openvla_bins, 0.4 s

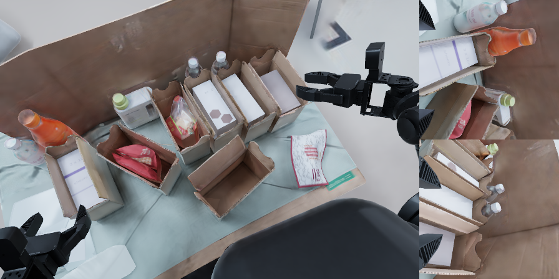R 264 -159 740, -77 -26 59, 60 -62 51, 59. L -351 165 625, -14 -54 83, 98 -18 5, 94. Camera 921, 0 -35 -94

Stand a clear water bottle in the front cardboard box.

89 108 142 139 137 122 162 128 128 128 128 128 128 255
